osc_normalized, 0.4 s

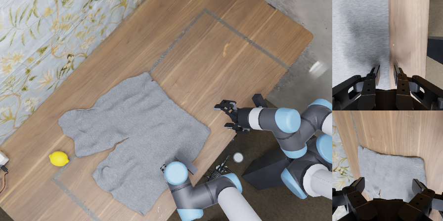R 383 -96 190, 63 20 -75, -77 14 -62, 85. L 380 189 29, 0 1 -100, -100 9 0, 26. Camera 338 292 1412, 17 -22 -96, -77 -63 0

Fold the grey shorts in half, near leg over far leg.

[0.000, 0.000, 0.000, 0.000, 0.000, 0.000, -1.00, -0.001, 0.001, -0.015, -0.004, -0.003, 0.000, 0.41]
